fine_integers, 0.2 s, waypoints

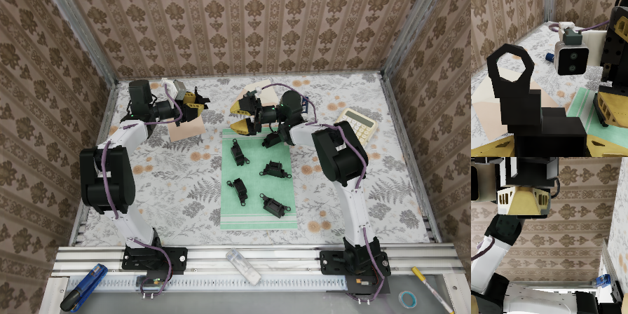R 405 60 182, -17 98 6, -5 6 -100, 78. L 446 175 210, 41 -89 -21, -91 -42 4, 30. Camera -146 -2 943, 47 6 -88, 3 -100 -5
40485,6024,18229,-15065,-1054,1687,7758,44574,17498,20958,17146,-10488,13488,3029

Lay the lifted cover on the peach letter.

40486,6024,18225,-15089,-1034,1705,7824,45483,21335,19199,20322,-10648,10874,0
